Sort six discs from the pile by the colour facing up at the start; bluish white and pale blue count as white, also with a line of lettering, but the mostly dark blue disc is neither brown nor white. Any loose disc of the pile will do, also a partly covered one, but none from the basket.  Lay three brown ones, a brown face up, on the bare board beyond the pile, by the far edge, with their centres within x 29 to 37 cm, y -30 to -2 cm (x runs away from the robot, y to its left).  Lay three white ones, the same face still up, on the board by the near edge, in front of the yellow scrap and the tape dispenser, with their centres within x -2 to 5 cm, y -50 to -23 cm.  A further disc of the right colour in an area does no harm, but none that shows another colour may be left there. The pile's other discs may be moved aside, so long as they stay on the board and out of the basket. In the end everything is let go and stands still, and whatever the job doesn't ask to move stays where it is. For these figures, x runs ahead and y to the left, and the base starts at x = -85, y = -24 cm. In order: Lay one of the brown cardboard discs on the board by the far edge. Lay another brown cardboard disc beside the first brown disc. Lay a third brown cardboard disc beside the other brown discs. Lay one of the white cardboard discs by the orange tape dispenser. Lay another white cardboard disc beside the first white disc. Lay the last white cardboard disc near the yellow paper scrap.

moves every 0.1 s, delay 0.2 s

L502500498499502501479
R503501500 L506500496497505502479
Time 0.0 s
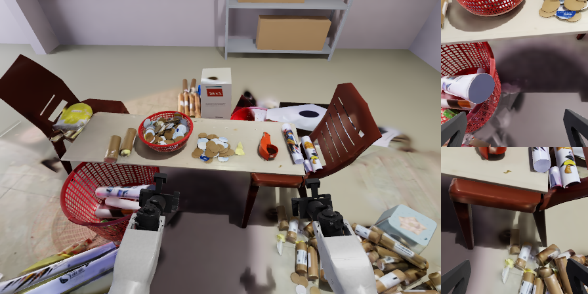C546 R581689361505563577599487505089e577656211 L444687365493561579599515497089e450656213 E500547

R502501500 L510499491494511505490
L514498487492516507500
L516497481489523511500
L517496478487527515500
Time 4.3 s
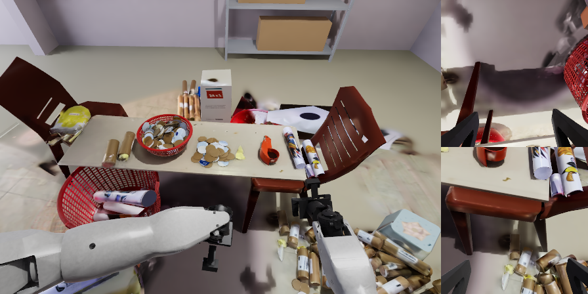C547 R583691364505563577599487504089e578659213 L494690325490598520401488509067e400616276 E500547

B520500500
B519501500
B519501499
B519501499
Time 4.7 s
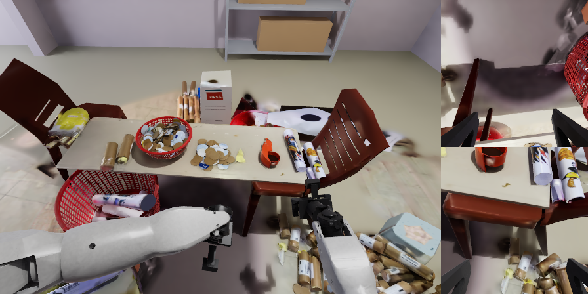C546 R584691359506563577599487502089e577659208 L495690322490598520401488511067e400616273 E500547

B520501500
B520501500
B520501500
B520501500
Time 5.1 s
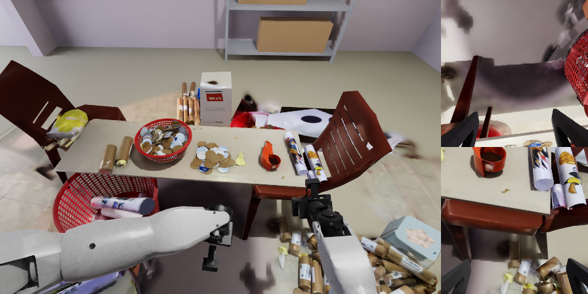C547 R577684360505563577599487504089e572651210 L488682322490598520401488509067e395608272 E500547

B520501500
B519501500
B519501499
B519501499
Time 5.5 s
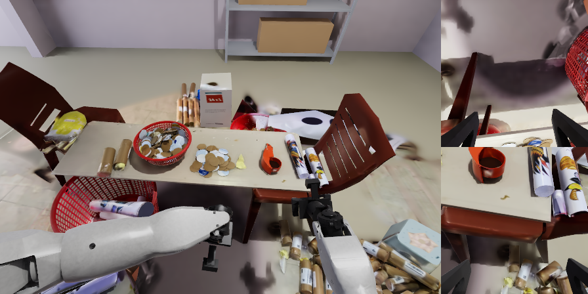C546 R584686359507563577599487502089e576653209 L495684323490598520401488512067e400610276 E500547

B520501500
B520501500
B520501500
B520501499
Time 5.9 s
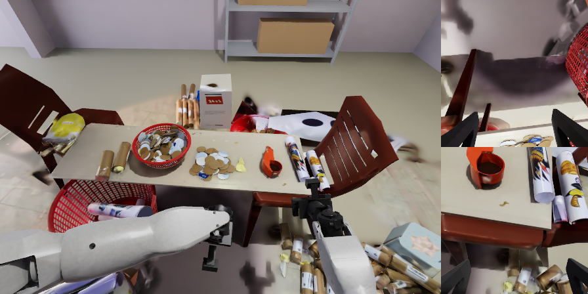C546 R578684360505563577599487504089e572651210 L489682322490598520401488510067e395608273 E500547

B520501499
B520501500
B519501500
B519501500
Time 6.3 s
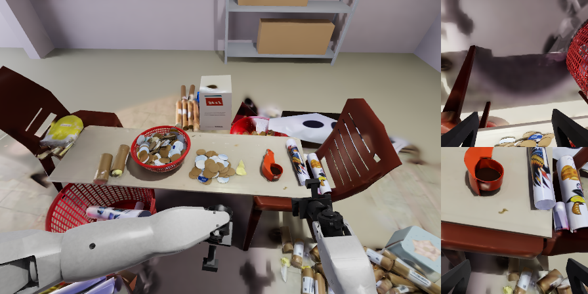C546 R587689361505563577599487504089e581656211 L498687323490598520401488510067e404613274 E500547

B519501500
B520501499
B520501499
B520501500
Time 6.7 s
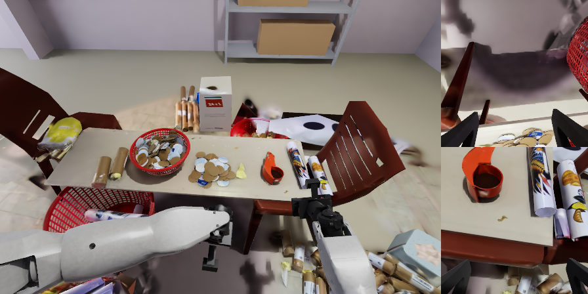C547 R581688361506563577599487503089e574656210 L492687324490598520401488511067e398613275 E500547

B520501500
B519501499
B519501500
B519501500
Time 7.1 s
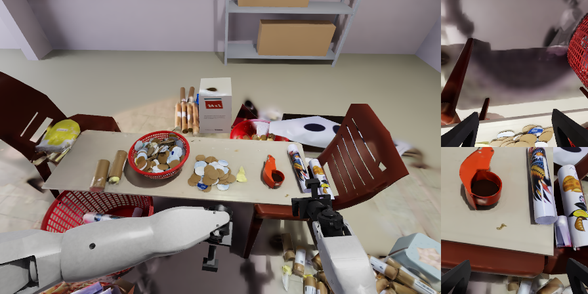C547 R586688361505563577599487504089e581655211 L498686323490598520401488510067e404612274 E500547

B520501499
B520501499
B520501500
B520501500
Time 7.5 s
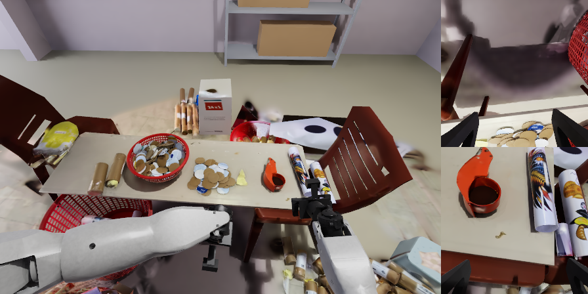C546 R584686360506563577599487503089e576653209 L494684323490598520401488511067e400610274 E500547

B520501499
B519501499
B519501500
B519501500
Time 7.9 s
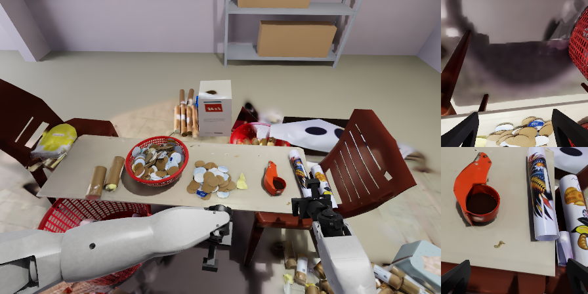C546 R588687361505563577599487504089e582655210 L499686322490598520401488509067e405611273 E500547

B520501499
B520501500
B520501500
B520501500
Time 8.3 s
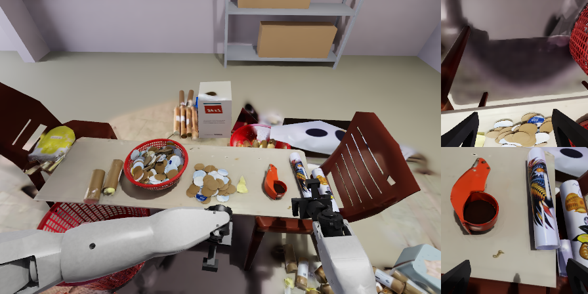C547 R586690360506563577599487503089e580657209 L497688322490598520401488510067e403614273 E500547

B519501500
B519501499
B519501499
B520501500
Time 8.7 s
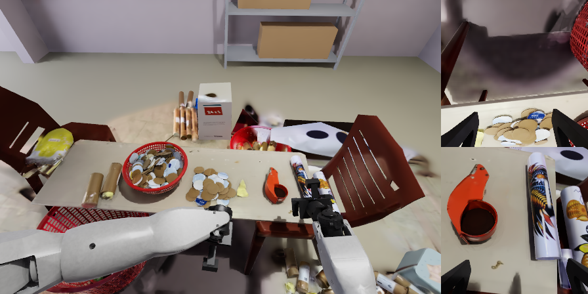C547 R587688359506563577599487503089e581655209 L498686322490598520401488510067e404612273 E500547

B520501500
B520501500
B520501499
B520501499
